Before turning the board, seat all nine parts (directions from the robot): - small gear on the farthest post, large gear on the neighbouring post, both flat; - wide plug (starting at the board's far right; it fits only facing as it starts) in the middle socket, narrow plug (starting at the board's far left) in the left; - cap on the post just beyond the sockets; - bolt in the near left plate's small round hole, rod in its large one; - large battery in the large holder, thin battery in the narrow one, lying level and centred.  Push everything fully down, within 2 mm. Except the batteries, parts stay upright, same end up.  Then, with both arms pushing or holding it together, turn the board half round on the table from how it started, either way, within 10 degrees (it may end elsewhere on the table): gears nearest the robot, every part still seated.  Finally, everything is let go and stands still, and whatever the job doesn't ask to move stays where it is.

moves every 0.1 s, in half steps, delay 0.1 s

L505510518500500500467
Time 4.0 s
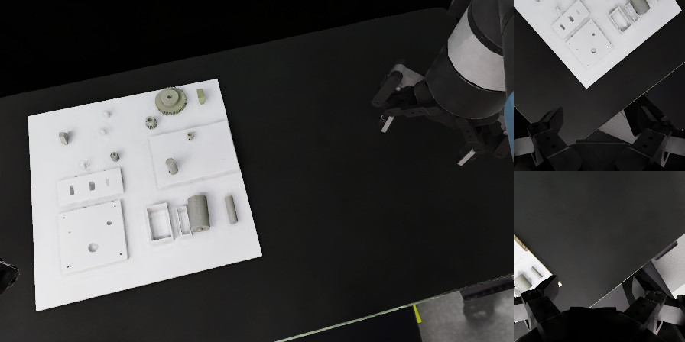C566 R548617310498600501589502455085 L426617275499600501590501457085

L512520537500502500467
L523540571500502500469
L528550591498502499484
L535562610498502499500
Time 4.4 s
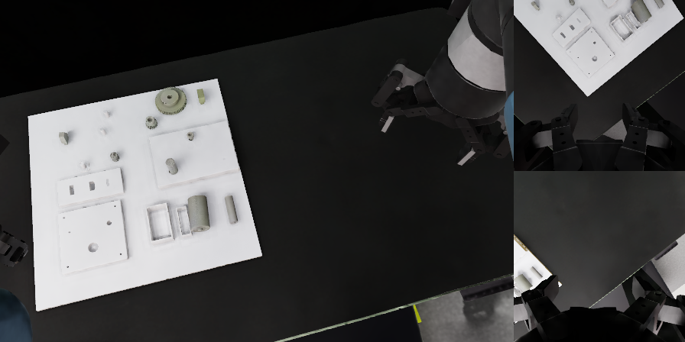C566 R548617310498600501589502455085 L428621283499600501590501456052

L535564616
L538568619500504500500
L538568621
L538568619498504499500
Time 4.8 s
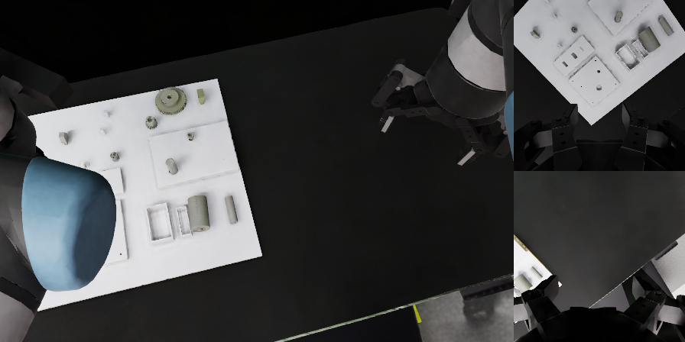C566 R548617310498600501589502455085 L434632304500600501589501455052

L538568619498504499500
L538568619
L538568619500504500500
L538568619
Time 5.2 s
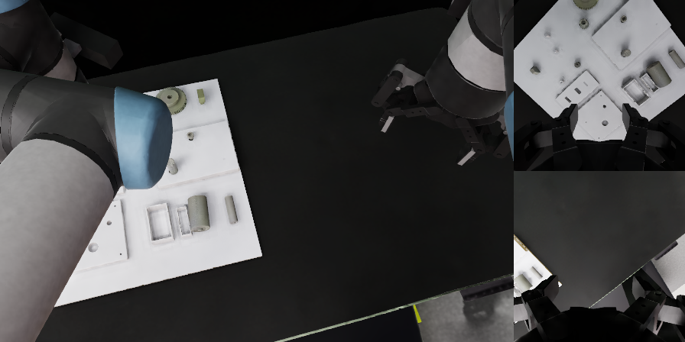C566 R548617310498600501589502455085 L441644326500600501588500453052

L538568619498504499500
L538568619498504499500
L538568619
L539570617498504501500
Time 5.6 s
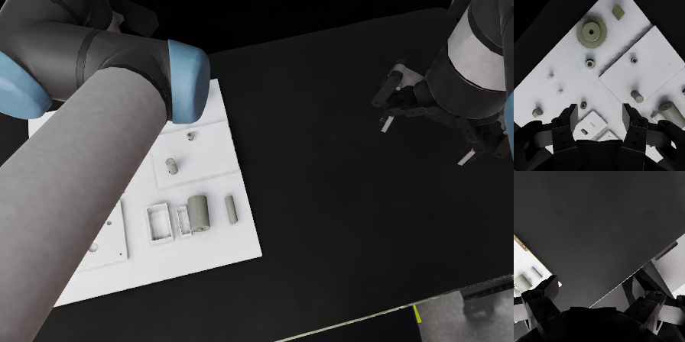C566 R548617310498600501589502455085 L447655348500600501587500451052

L539570617498504501500
L534580599
L527590579500504500500
L515586542
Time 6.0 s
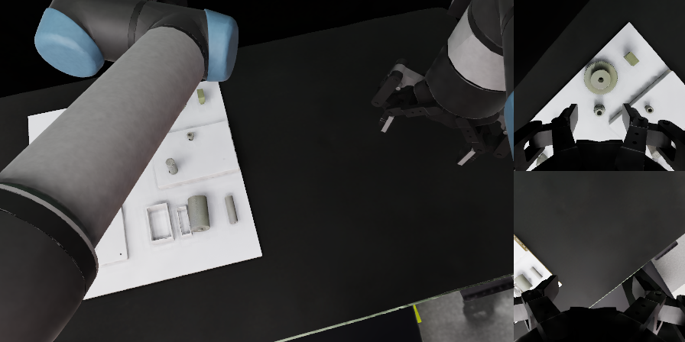C566 R548617310498600501589502455085 L453668368500600500586500450052

L507572519
L502542501
L501522496
L502508494
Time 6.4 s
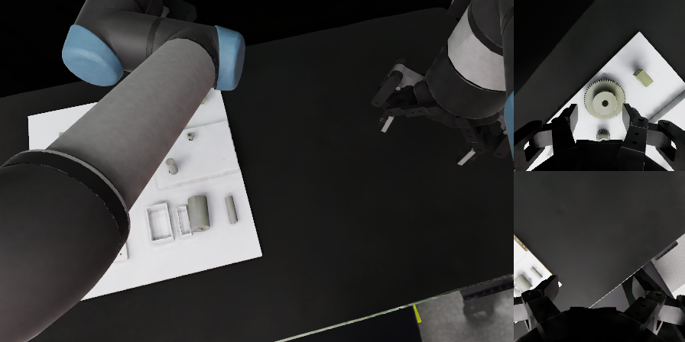C566 R548617310498600501589502455085 L455678372500600501586500449052

L502508494
L502508494
L502508494
L501506496
L501504498
hold
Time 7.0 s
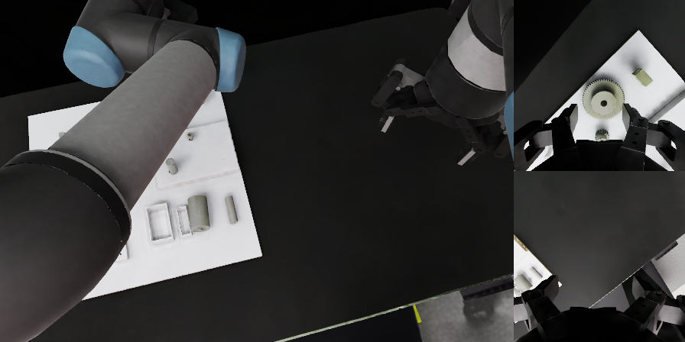C566 R548617310498600501589502455085 L455679372500600500586500449052

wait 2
L504514499
L511526499
L509532498
L504526499
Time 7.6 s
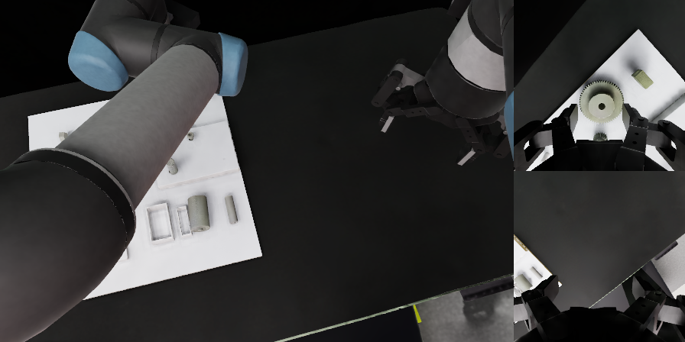C566 R548617310498600501589502455085 L456682371500600500586500449052

L500518500
L500512500
L500504500
hold
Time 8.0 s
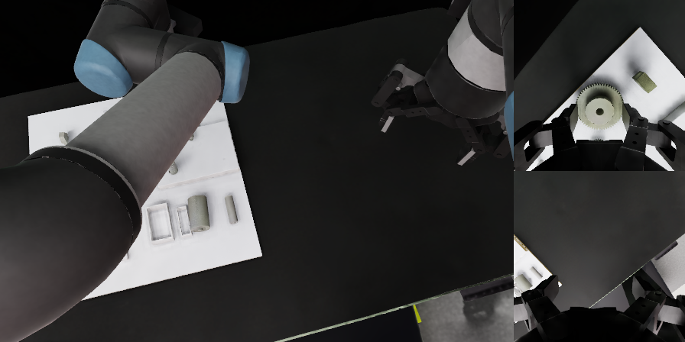C566 R548617310498600501589502455085 L456685371500600500586500449052

L499498502498500499460
L499498502500500500460
L499498502500500500460
L499498502501500498465
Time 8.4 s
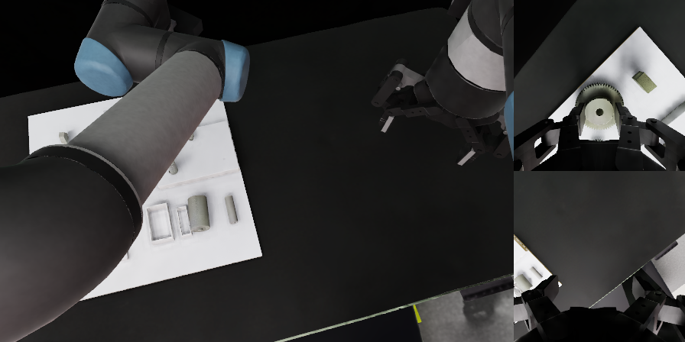C566 R548617310498600501589502455085 L456685371500600499586500448033

L499498502500500500468
L499498502500500500469
L498500501500500500469
hold
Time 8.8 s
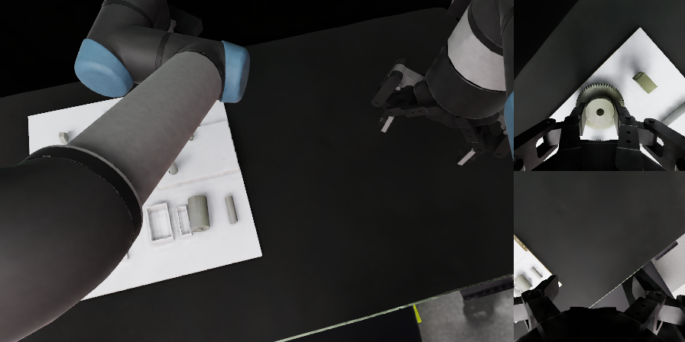C566 R548617310498600501589502455085 L456685371500600500586500448032

hold
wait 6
L500492500
L500484500
L498464499
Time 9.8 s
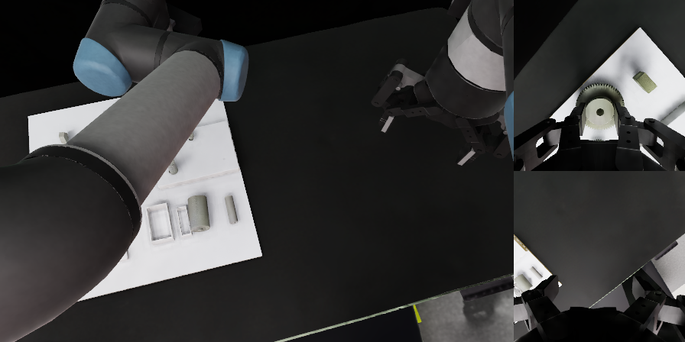C566 R548617310498600501589502455085 L456685371500600499586499448032

L498446499
L464446481
L432458462
L396478441
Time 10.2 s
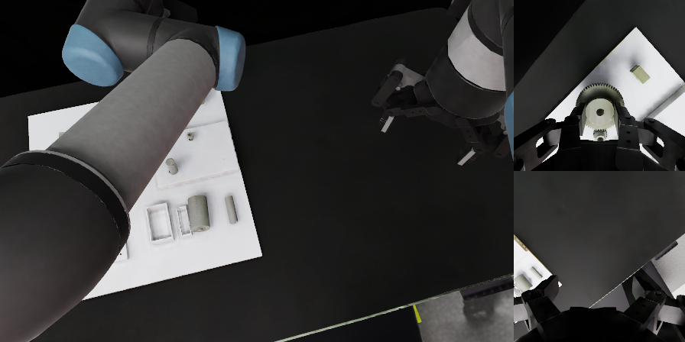C566 R548617310498600501589502455085 L453678369500600499586499448032

L388486434
L388496434
L396496441
L425508457
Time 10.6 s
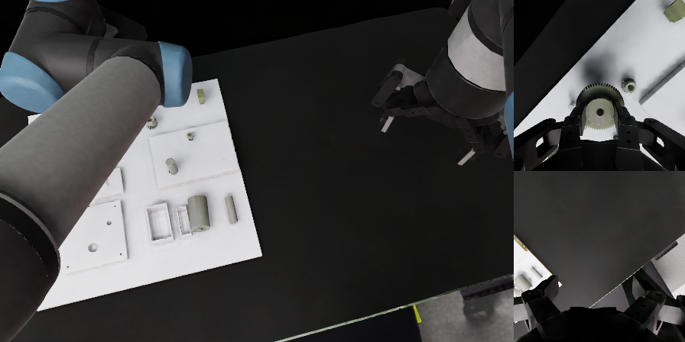C566 R548617310498600501589502455085 L434677358500600499586499448032

L449516469
L477518485
L490512491
L499506498
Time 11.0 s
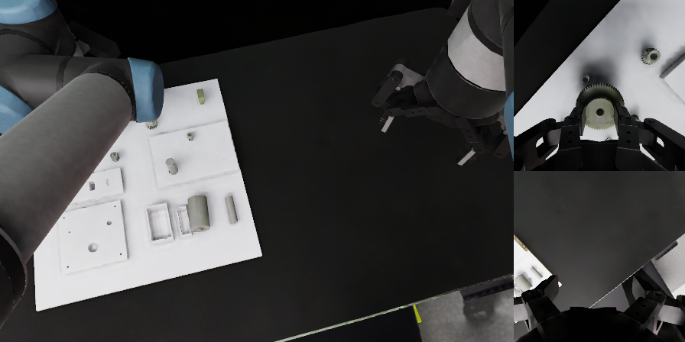C566 R548617310498600501589502455085 L425679354501600499586499448032

L501504498
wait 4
L501502498
L501504496
L501504498
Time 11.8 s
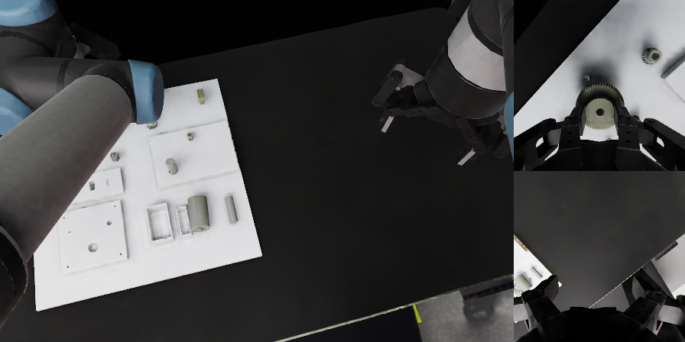C566 R548617310498600501589502455085 L425680353501600500586499448032

L501504498
L500504500
L500504500
L500506500
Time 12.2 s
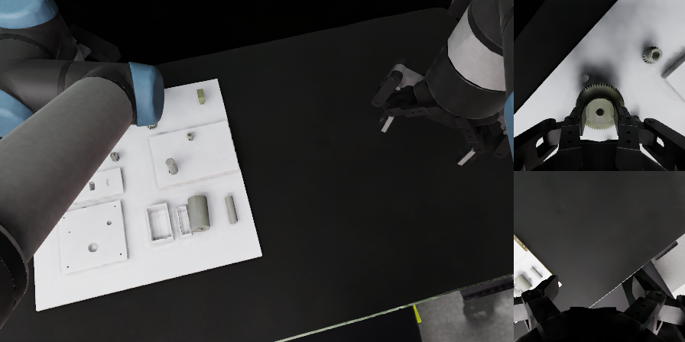C566 R548617310498600501589502455085 L425680353501600500586499448032

L500506500
L501508498
L501508498
L501508498
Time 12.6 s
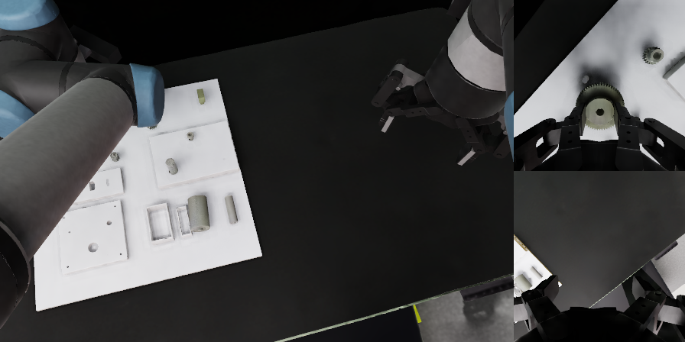C566 R548617310498600501589502455085 L425681353501600500586499448032

L500508500
L501508498
L501508498
L501508498
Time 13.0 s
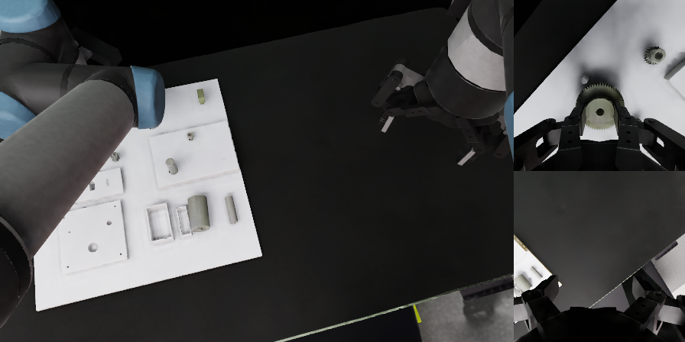C566 R548617310498600501589502455085 L425682353501600500586499448032

L500508500
L501508498
L501508498
L501506498
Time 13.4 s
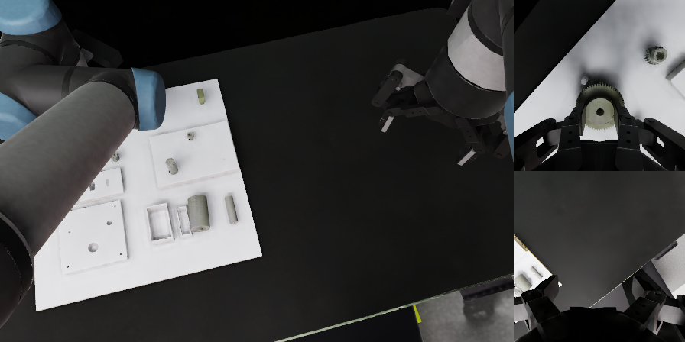C566 R548617310498600501589502455085 L425683353501600500586499448032

L500506500
L500508500
L501508498
L501506498
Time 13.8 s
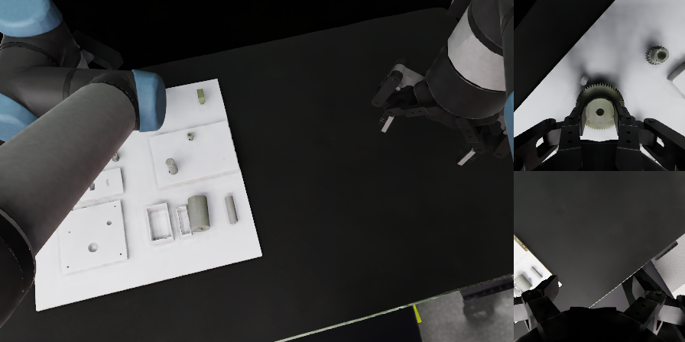C566 R548617310498600501589502455085 L425684353501600500586499448032

hold
hold
hold
L500500500500500500514
L500500500500500500510
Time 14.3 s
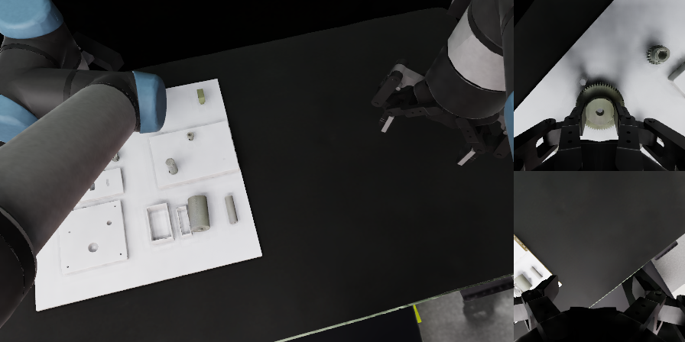C566 R548617310498600501589502455085 L425685353501600500586499448032

L500500500500500500510
L500500500500500500505
hold
hold
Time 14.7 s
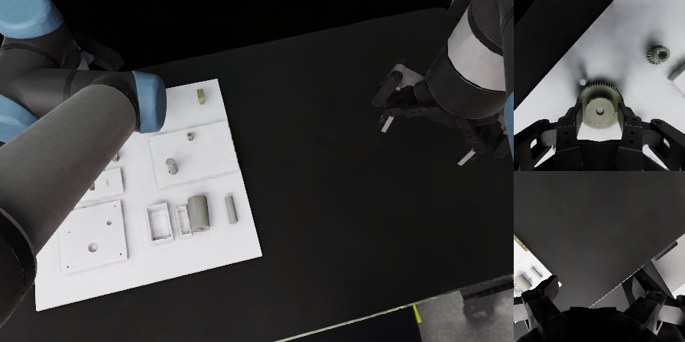C566 R548617310498600501589502455085 L425685353501600500586499448042

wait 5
L500492500
L500482500
L508468502500500500492
L515456506502500501492
L547464516502500501493
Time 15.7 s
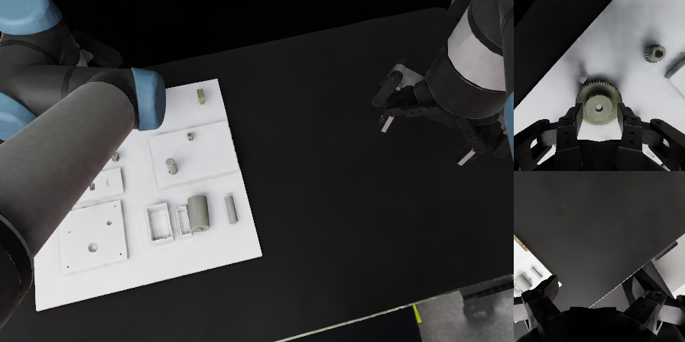C566 R548617310498600501589502455085 L426682353500600499586499448038

L577476522
L597490526
L597494526
L577498522
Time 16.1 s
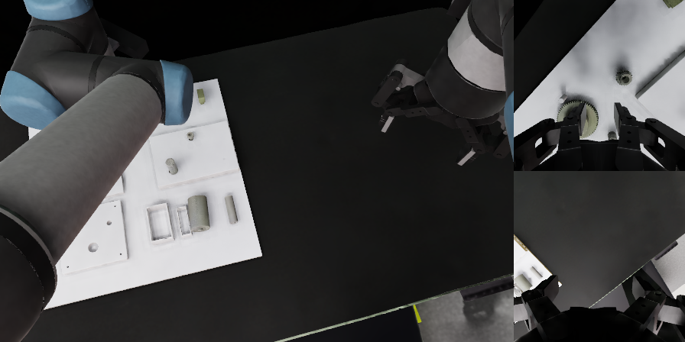C566 R548617310498600501589502455085 L438679356500600499586499448034

L560498517
L531498509
L515496506
L503496505
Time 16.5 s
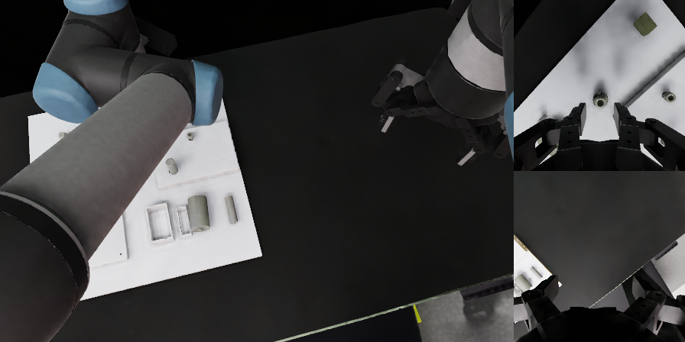C566 R548617310498600501589502455085 L447679358500600499586500448034

L501496504
L501498502
L501496502
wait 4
L502512501
L502526501
L502532501
L501528498
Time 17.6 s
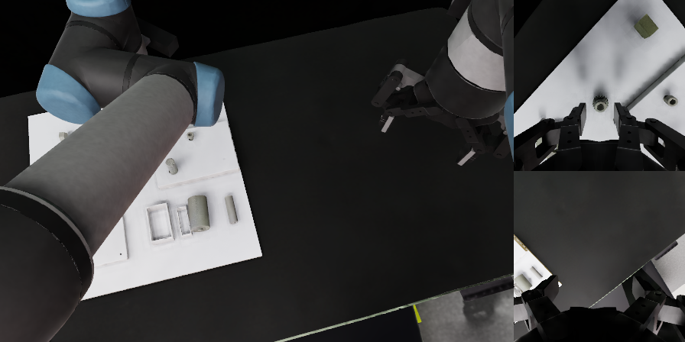C566 R548617310498600501589502455085 L448681359500600500586500448034

L501520498
L501516496
L499508496
L499504496
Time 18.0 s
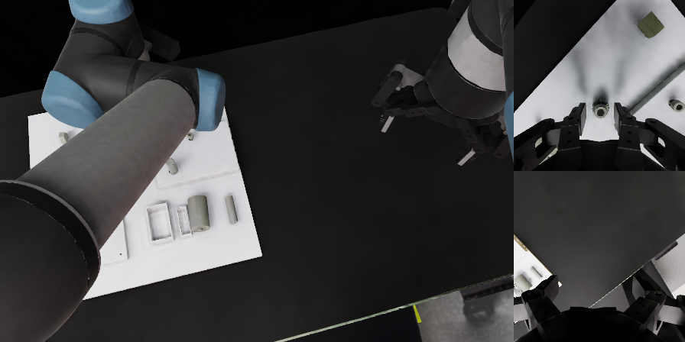C566 R548617310498600501589502455085 L448684359500600500586500448034

L499504496498500499466
L499504496500500500466
L499502498500500500468
L498502499500500500484
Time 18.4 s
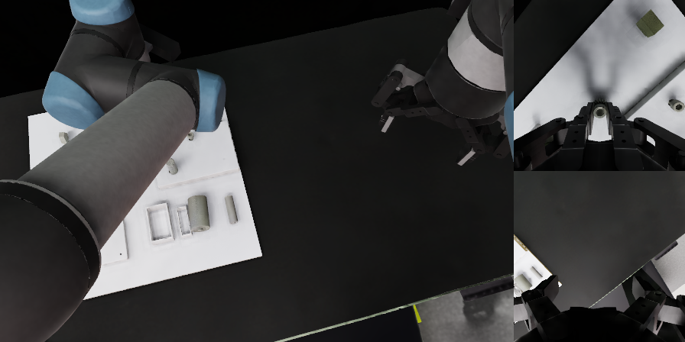C566 R548617310498600501589502455085 L448684359500600500586500448015

L499502498498500499486
L499502498498500499486
L499500498500500500486
L498502499
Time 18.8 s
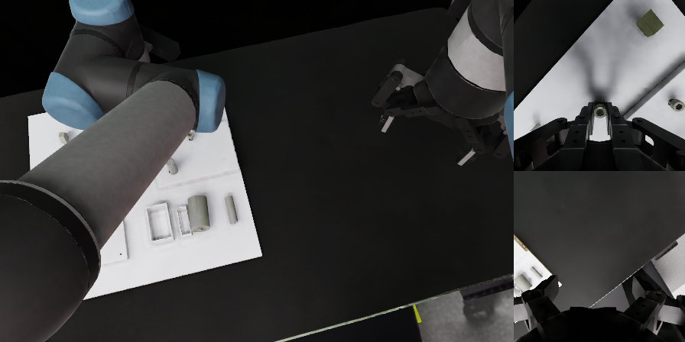C566 R548617310498600501589502455085 L448684358501600500586499448014

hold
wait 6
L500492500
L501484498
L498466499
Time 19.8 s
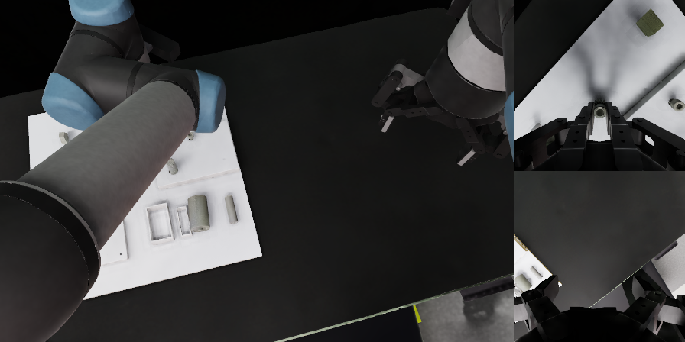C566 R548617310498600501589502455085 L448684358500600500586499448014

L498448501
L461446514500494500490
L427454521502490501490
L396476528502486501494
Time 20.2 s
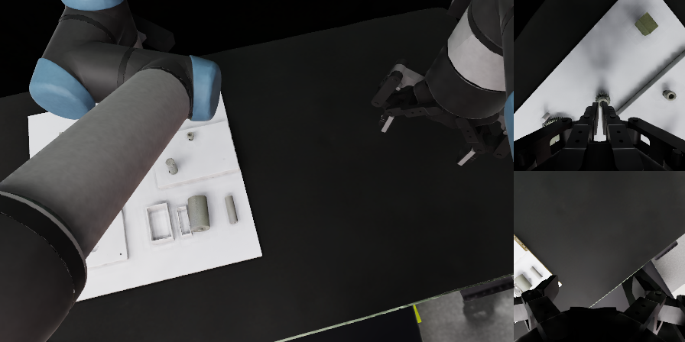C566 R548617310498600501589502455085 L444678359500600499586499450004

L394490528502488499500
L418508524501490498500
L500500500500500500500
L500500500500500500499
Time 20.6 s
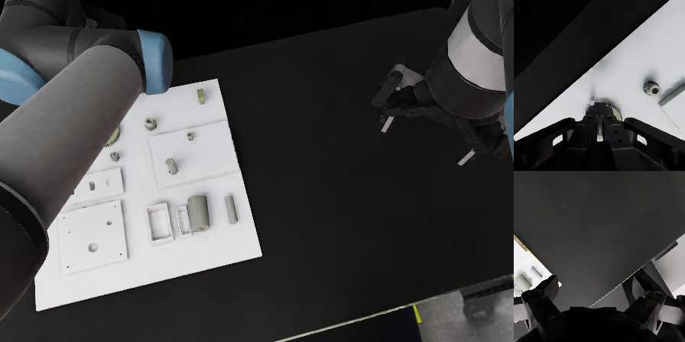C566 R548617310498600501589502455085 L428677363501600499590499456001

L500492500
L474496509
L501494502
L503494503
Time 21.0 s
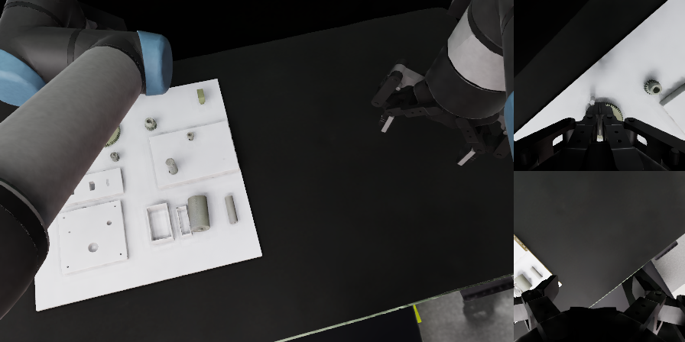C566 R548617310498600501589502455085 L428677362501600499590499456001

L503494503
L503494503
L503496503
L501496502
L501496502
L501496502
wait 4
L500480500500500500540
L500460500500500500540
L500446500502500501540
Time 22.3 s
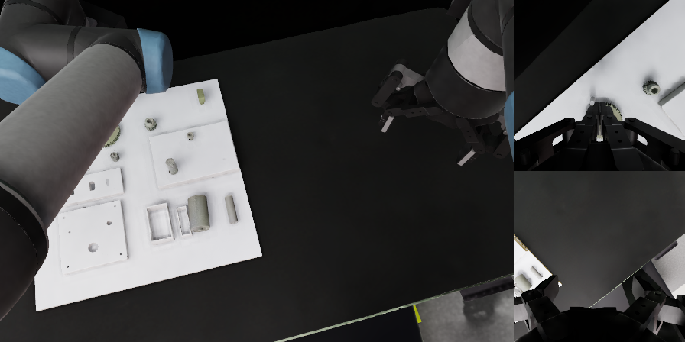C566 R548617310498600501589502455085 L428675363501600499590499456009

L500448500502500501540
L500468500502500501531
L500486500500500500518
L500500500500500500505
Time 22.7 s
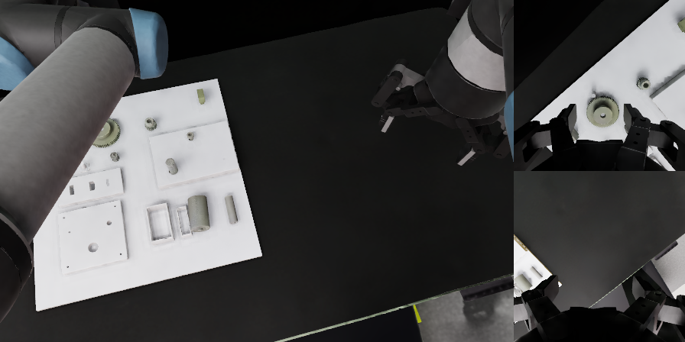C566 R548617310498600501589502455085 L428667363501600500590499456057

hold
hold
L521514493500494500474
L541528489500490500474
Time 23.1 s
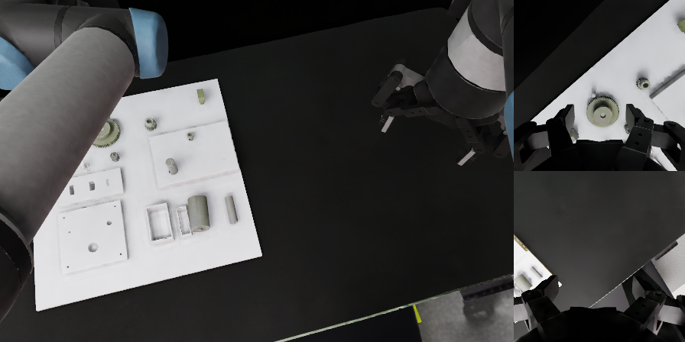C566 R548617310498600501589502455085 L429667363501600500590499456059

L573548479500480500476
L588558476498476501491
L584556474498478501500
L566546480498484501500
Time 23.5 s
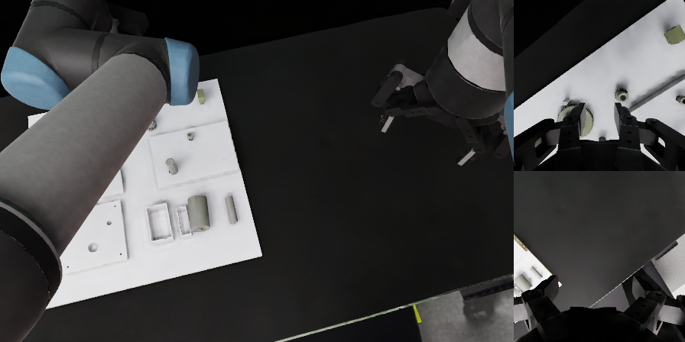C566 R548617310498600501589502455085 L441675360500600500594500467034

L533530487500492500500
L512518493
L499510496
L499508496
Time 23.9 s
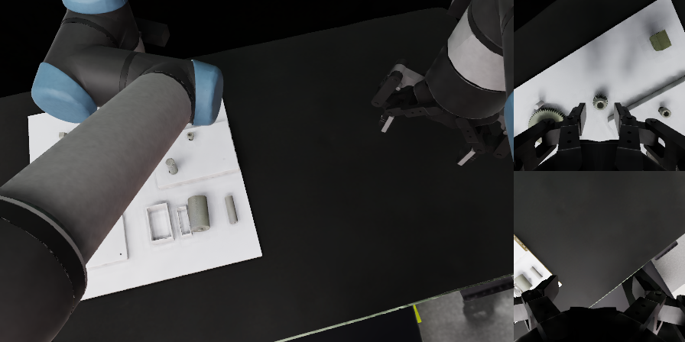C566 R548617310498600501589502455085 L448678358500600500596500472034

L497508495
L497508497
L499506498
L498504499
